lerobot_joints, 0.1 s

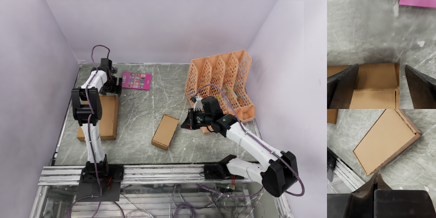R joints 30 62 42 -25 -23 25, 205 -94 144, 38 66 -65, 38 -75 -54, 0. L joints 0 125 100 -46 -1 3, 465 309 44, 33 1 -94, -5 -100 -3, 80. Camera -183 45 949, 51 -5 -86, -2 -100 4
{"right_j1.pos": 30.4, "right_j2.pos": 61.7, "right_j3.pos": 41.7, "right_j4.pos": -24.5, "right_j5.pos": -22.5, "right_j6.pos": 25.0, "right_grip.pos": 0, "left_j1.pos": 0.1, "left_j2.pos": 124.7, "left_j3.pos": 99.7, "left_j4.pos": -45.7, "left_j5.pos": -1.3, "left_j6.pos": 3.3, "left_grip.pos": 87}

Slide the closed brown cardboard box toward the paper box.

{"right_j1.pos": 30.4, "right_j2.pos": 61.7, "right_j3.pos": 41.7, "right_j4.pos": -24.5, "right_j5.pos": -22.5, "right_j6.pos": 25.0, "right_grip.pos": 0, "left_j1.pos": -0.2, "left_j2.pos": 123.3, "left_j3.pos": 98.7, "left_j4.pos": -48.7, "left_j5.pos": 0.0, "left_j6.pos": 4.1, "left_grip.pos": 88}
